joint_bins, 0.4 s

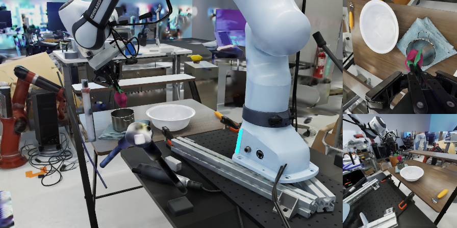R joints 65 30 -31 -111 -18 128 35, 528 266 199, 16 -46 -88, -20 85 -48, 7. Camera -597 546 493, 86 -39 -33, -41 -91 0

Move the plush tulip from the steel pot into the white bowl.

100 97 130 90 153 166 91 1
